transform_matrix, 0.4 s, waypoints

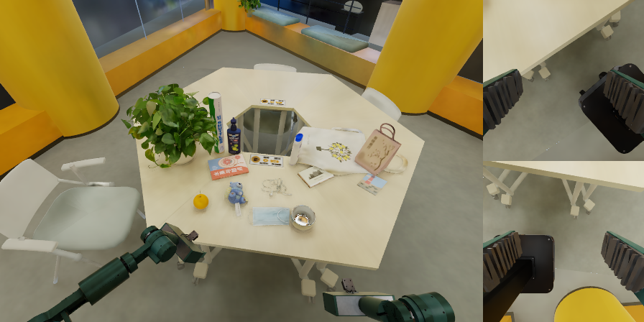R 241 -301 202, 32 -1 -95, 0 -100 1, 80. L 437 184 108, 27 -26 -93, -67 -74 1, 80. Base. Camera 61 0 1003, 69 0 -73, 0 -100 0
right matrix: 0.949 0.003 0.315 0.241 0.005 -1.000 -0.007 -0.301 0.315 0.008 -0.949 0.202; gripper: 0.080
left matrix: 0.689 -0.672 0.271 0.437 -0.620 -0.740 -0.260 0.184 0.376 0.011 -0.927 0.108; gripper: 0.080
base: 0.000 0.000 0.000

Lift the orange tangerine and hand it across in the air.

right matrix: 0.949 0.003 0.314 0.241 0.005 -1.000 -0.007 -0.301 0.314 0.008 -0.949 0.202
left matrix: 0.689 -0.672 0.271 0.437 -0.619 -0.741 -0.260 0.184 0.376 0.011 -0.927 0.108
base: 0.020 -0.004 0.013
